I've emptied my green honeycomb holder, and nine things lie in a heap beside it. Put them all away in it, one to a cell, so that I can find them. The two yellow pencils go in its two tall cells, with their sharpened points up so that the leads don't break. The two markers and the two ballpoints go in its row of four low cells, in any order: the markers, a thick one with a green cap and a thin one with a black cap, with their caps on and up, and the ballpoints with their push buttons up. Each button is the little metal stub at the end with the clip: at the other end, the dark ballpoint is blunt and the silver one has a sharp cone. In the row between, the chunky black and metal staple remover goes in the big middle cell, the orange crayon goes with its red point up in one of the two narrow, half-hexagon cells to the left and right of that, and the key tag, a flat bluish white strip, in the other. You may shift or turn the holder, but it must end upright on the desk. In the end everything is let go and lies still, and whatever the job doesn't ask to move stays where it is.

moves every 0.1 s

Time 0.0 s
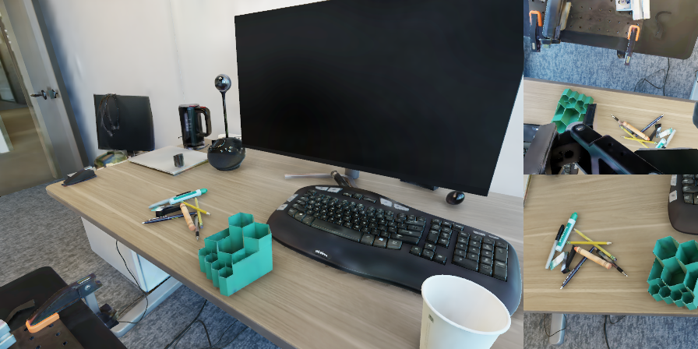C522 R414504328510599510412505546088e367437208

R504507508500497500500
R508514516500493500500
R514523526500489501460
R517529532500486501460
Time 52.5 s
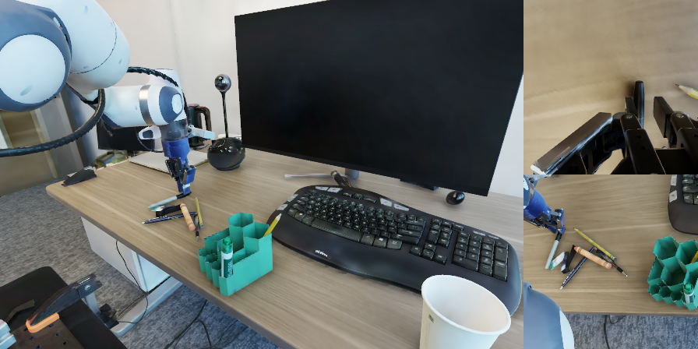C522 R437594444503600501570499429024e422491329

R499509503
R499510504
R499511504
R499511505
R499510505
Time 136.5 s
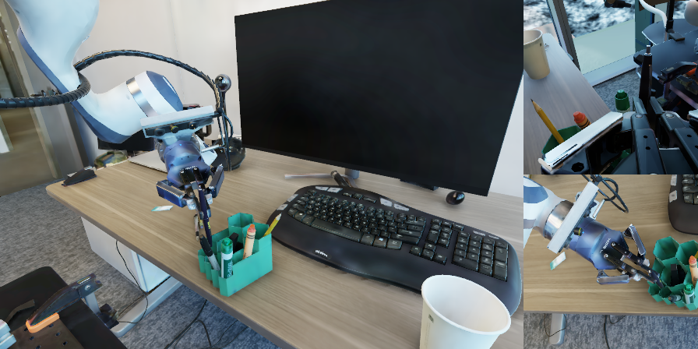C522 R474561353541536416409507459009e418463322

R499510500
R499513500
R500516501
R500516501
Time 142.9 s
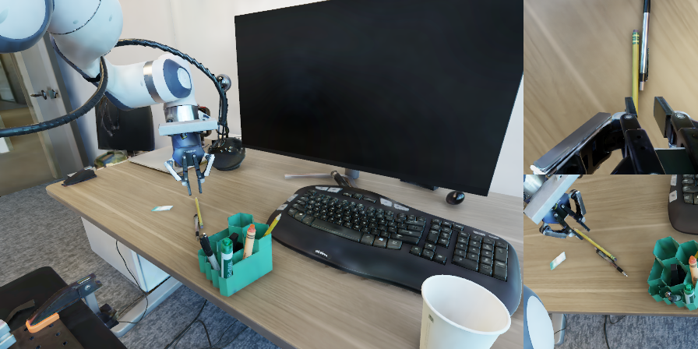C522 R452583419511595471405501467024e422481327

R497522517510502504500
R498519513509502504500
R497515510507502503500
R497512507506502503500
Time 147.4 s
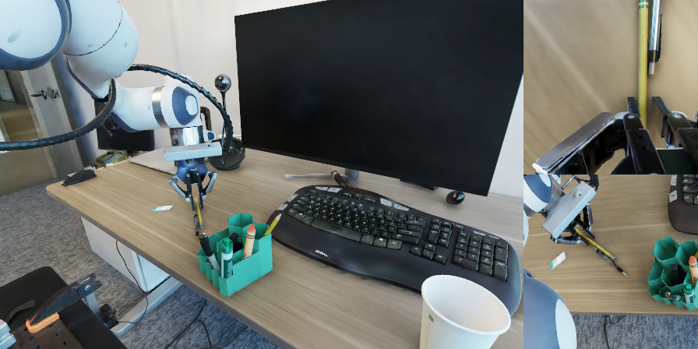C522 R451597423505598483405500470020e426484327

R500501502
hold
hold
hold
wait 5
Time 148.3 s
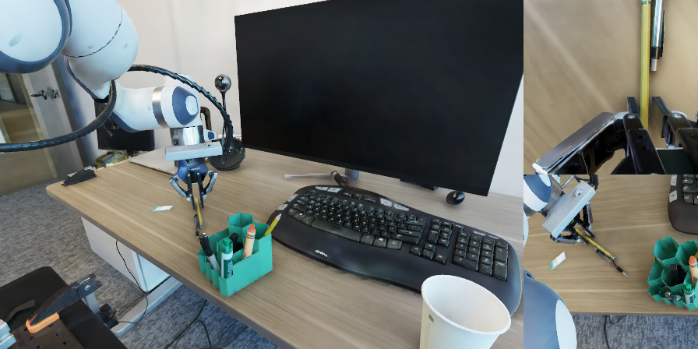C522 R451597424505598484405500469020e426484327

R499501499499500500480
R499501499499500500480
R499501499499500500484
R499501498499500501493
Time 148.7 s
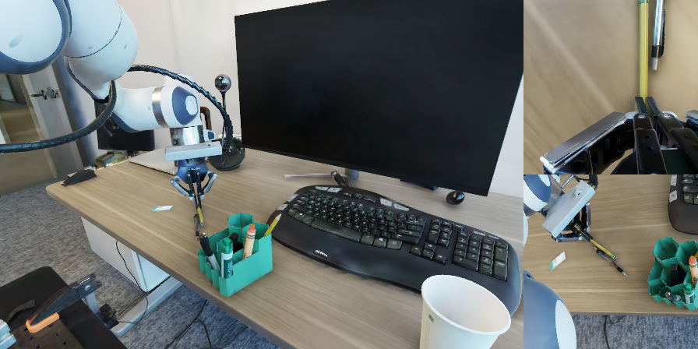C522 R451597424506598484405500469005e426485327

R499501498499501501495
R499501498499500501495
R499501498500500501495
R499501498
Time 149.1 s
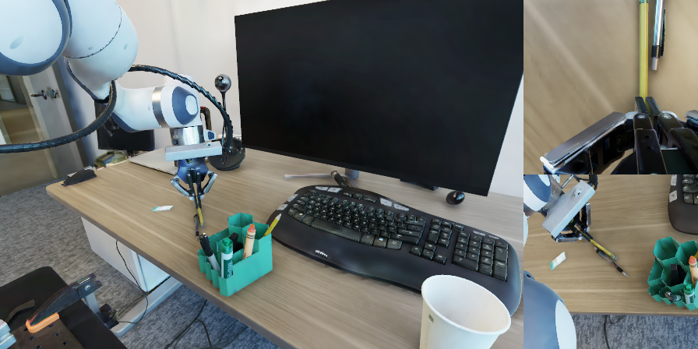C522 R451597424506598483405500469005e426484327

R499501498
R499501498
R499501498
R499501498
R499501498
R499501498
R499501498
R499501498
R499501498
R499501498
R499501498
R499495498
R499489498
R500479497501502500495
R501469496501503499495
R504460492504508496495
R507452487506512494495
R510450481509517491495
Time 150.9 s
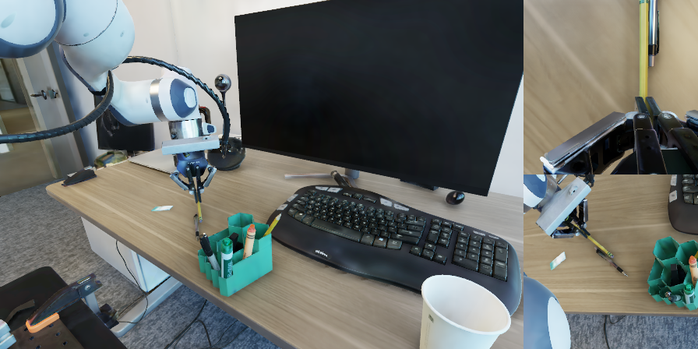C522 R452591425507599486403504477005e426479326

R513451476511519488495
R515453471512521486495
R514455468512521486495
R514455466513521485495
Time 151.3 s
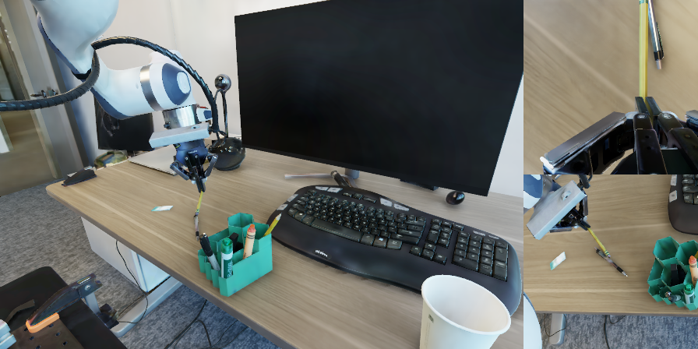C522 R457582422517598494401516498005e425465321

R513455466513521485495
R511455467513522485495
R510455467513522486495
R510455468514521486495
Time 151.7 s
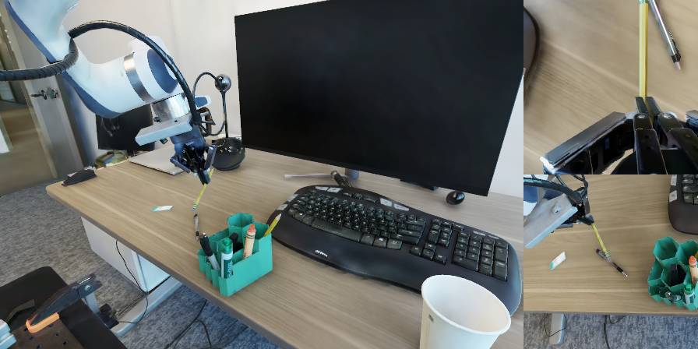C522 R462573416530595500407529522005e420453315

R510455468514521486495
R510456468514521486495
R509457469514521487495
R509460468515521487495
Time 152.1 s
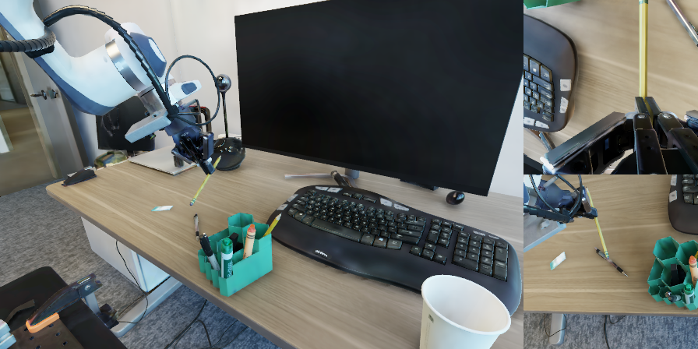C522 R466564411544590502419538545005e414445311

R510463468515521488495
R511466466515521488495
R512469465515520489495
R513471464515520488495
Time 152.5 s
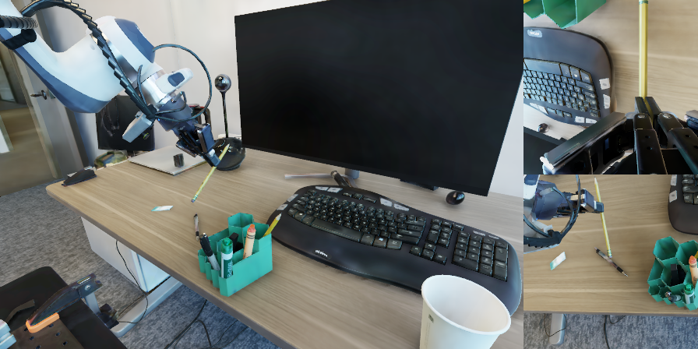C522 R472557404557582502437541566005e409440307

R513472463514520489495
R512473462514521489495
R512473461514521488495
R512472461513521488495
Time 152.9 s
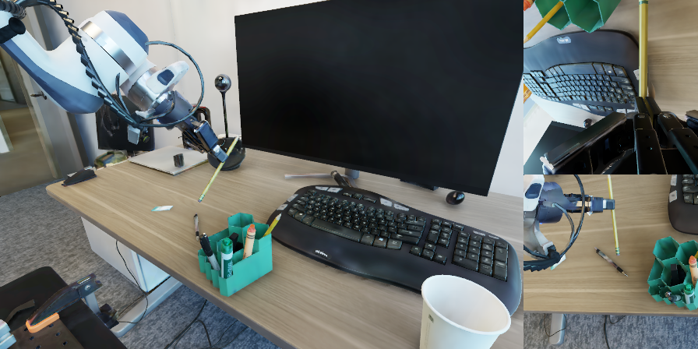C522 R478552397567574500458538582005e406437304

R512473461513521488495
R512473461513521488495
R512474461513521488495
R512477461513521488495
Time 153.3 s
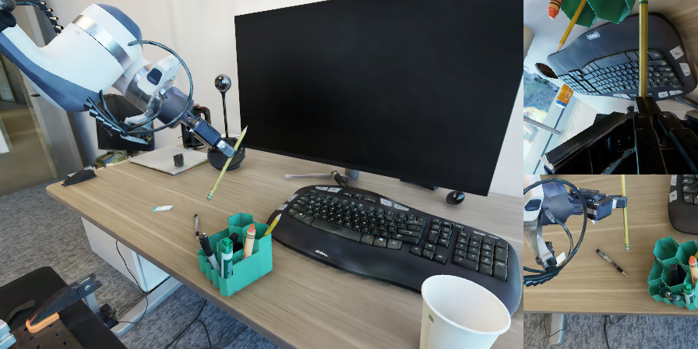C522 R483546389576565492482532593005e404435302

R512480461514520489495
R513485461514520489495
R514489460513520488495
R514493461513520489495
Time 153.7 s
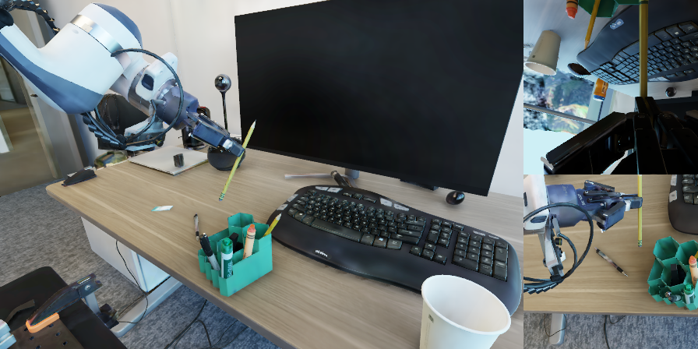C522 R489543380581556483507520598005e403435302

R513497465512518489495
R509500472509514492495
R507504477507512493495
R505506481506510494495
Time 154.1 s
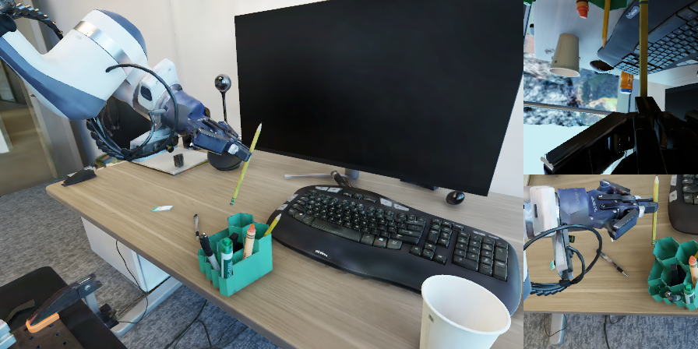C522 R492543374582552476522510597005e402436303

R504507483506509494495
R504506486505508495495
R503506489504507496495
R502506492503506497495
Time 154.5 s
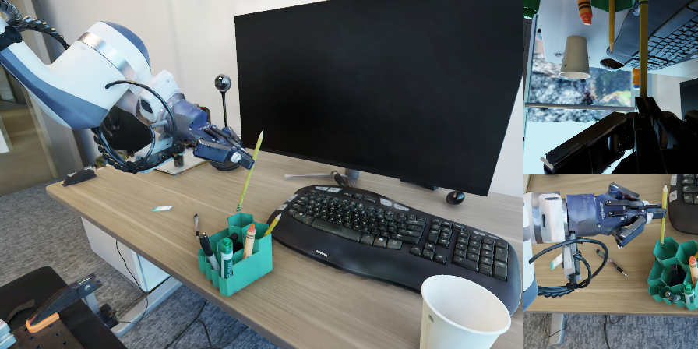C522 R494546371583548471531504595005e402438306

R501507494503505497495
R499507494503505498495
R498505495502504499495
R498503495
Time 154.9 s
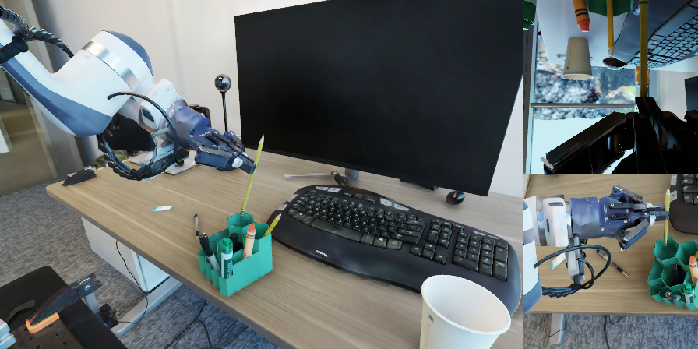C522 R495548370584546470533501594005e402440308

R498500495
R498499495
R497499494
R497500494
